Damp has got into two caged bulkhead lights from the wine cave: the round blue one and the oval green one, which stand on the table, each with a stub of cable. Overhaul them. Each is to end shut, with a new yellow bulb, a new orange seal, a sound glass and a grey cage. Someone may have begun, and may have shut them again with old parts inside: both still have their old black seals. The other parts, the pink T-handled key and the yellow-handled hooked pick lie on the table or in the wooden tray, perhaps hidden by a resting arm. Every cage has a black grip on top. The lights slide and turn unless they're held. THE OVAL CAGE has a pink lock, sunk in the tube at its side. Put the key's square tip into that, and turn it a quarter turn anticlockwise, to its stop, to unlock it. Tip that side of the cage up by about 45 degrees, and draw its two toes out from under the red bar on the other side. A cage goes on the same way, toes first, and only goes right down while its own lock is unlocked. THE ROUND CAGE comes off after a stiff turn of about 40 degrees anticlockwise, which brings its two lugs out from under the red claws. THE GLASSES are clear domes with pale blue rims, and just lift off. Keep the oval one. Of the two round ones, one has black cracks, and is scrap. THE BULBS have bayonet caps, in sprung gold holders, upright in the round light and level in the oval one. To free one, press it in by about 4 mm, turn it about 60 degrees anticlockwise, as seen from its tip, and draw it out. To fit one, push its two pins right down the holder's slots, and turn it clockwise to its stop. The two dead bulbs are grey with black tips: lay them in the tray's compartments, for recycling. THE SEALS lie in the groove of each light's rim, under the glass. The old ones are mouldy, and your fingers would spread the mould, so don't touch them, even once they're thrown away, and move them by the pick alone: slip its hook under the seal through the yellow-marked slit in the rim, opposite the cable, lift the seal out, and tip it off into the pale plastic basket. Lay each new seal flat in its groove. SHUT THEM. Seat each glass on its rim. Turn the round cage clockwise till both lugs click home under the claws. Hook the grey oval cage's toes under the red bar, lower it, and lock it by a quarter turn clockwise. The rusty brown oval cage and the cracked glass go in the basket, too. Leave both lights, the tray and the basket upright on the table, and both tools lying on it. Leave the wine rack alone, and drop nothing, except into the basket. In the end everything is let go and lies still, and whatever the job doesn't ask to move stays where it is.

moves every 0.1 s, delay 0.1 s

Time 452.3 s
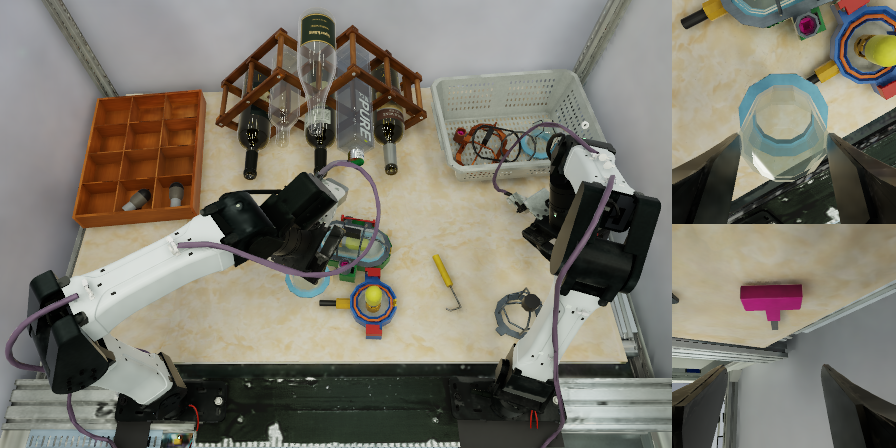C561 R612728346522592468585498552068 L486701340528588538583498444063

L530497502504495500490
L530496503504494501490
L539495502505495500490
L531497501504496500490
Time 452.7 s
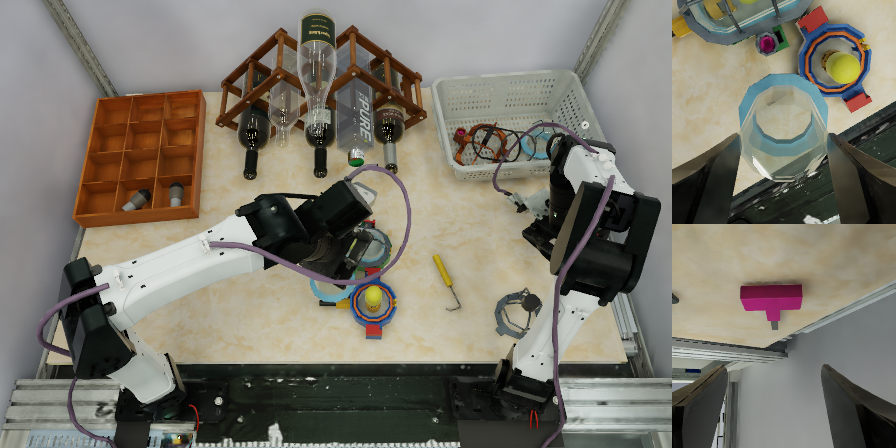C561 R612728346522592468585498552068 L497700337528588538583498444063

L529500500504496501490
L529499501504495502490
L534496502505495501490
L528508500504496501490
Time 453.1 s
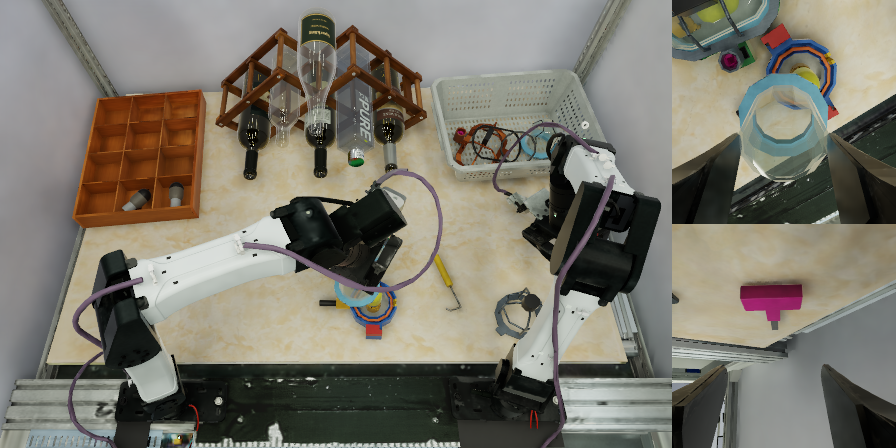C561 R612728346522592468585498552068 L508700335529588538582497443063

L513519502504495502490
L502526507504495502490
L500529510505495501490
L501529510505496501490
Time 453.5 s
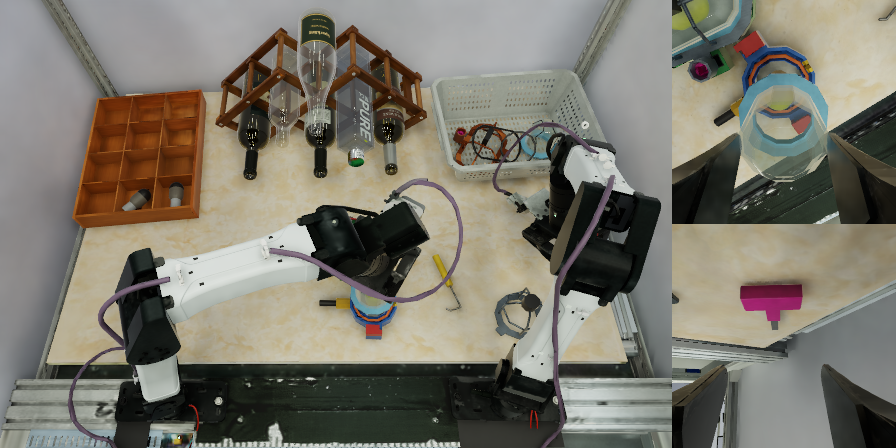C561 R612728346522592468585498552068 L513705333528589537583498444063

L503518511505496499490
L504514510505497499490
L502514509505497500490
L500516509504497500490
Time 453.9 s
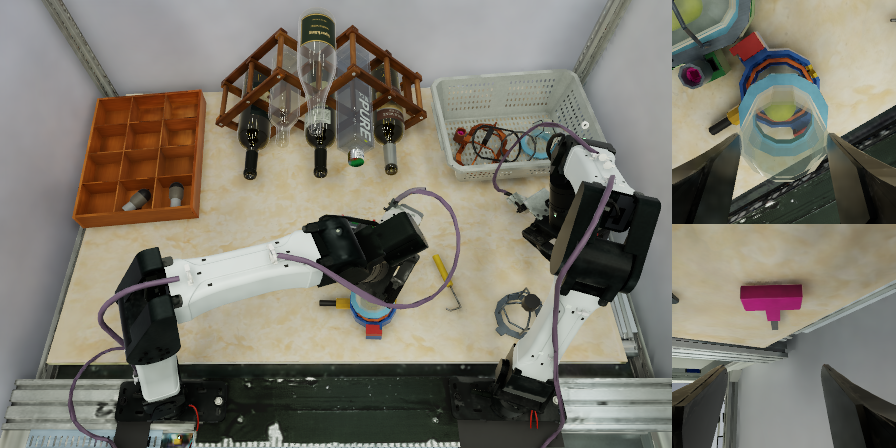C561 R612728346522592468585498552068 L513711333528588538583498444063

L500515509504497500490
L501514509504497500490
L501513509504497500490
L501513509504497500490
